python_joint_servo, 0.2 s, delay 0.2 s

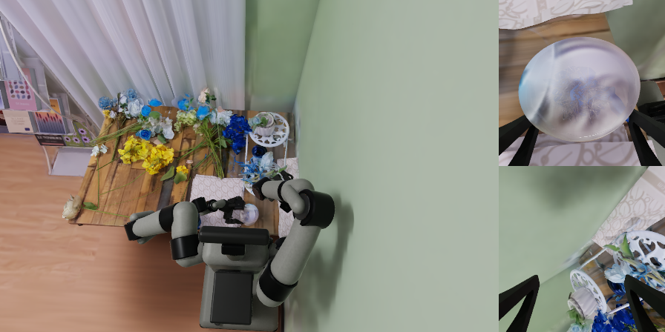R joints -140 24 -128 -125 -42 -25 -55, 313 -172 321, 56 -53 -64, -33 56 -76, 89. L joints -11 57 -58 -117 0 5 -40, 253 -3 47, -11 -77 -63, -99 13 1, 88. Camera -160 -37 1362, 46 1 -89, 6 -100 2
right.servo_j([-2.442, 0.420, -2.234, -2.178, -0.735, -0.442, -0.952])
right.gripper.move(0.089)
left.servo_j([-0.189, 0.996, -1.007, -2.039, 0.003, 0.086, -0.697])
left.gripper.move(0.088)

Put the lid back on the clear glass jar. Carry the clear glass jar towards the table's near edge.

right.gripper.move(0.090)
left.servo_j([-0.141, 0.845, -1.053, -1.993, -0.084, 0.163, -0.652])
left.gripper.move(0.072)
